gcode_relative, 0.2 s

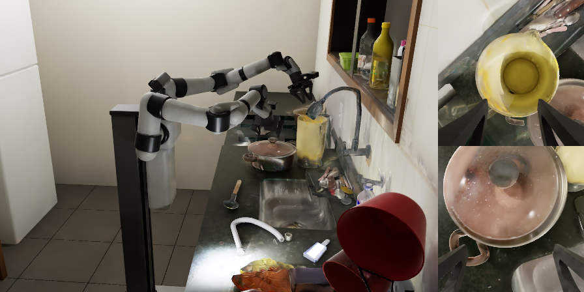R 478 158 186, 14 51 -85, 96 -29 -1, 83. L 648 304 308, 44 -24 -87, -65 -75 -13, 48. Base. Camera 420 -1652 785, -8 94 -34, 100 9 0

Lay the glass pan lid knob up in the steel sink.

T1 G91 G1 X3.7 Y27.9 Z-3.3 A0.3 B0.1 C0.0 S82.6
T2 G91 G1 X0.0 Y0.0 Z0.0 A0.0 B0.0 C0.0 S49.7
